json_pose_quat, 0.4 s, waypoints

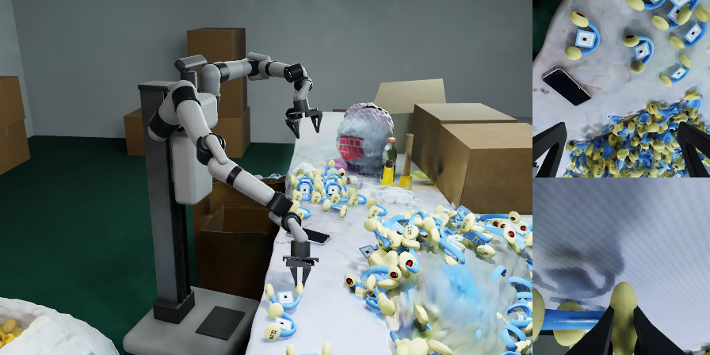R 557 -437 49, 12 -41 -90, 95 31 -2, 13. L 388 213 330, 28 -7 -96, 65 75 13, 89. Camera 881 -1586 820, -33 88 -34, 94 35 0
{"right": {"position": [0.557, -0.437, 0.049], "rotation": [0.174, 0.569, 0.792, -0.137], "gripper": 0.013}, "left": {"position": [0.388, 0.213, 0.330], "rotation": [0.146, 0.355, 0.923, 0.017], "gripper": 0.089}}

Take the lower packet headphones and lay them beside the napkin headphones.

{"right": {"position": [0.556, -0.436, 0.041], "rotation": [0.170, 0.565, 0.796, -0.134], "gripper": 0.007}, "left": {"gripper": 0.090}}
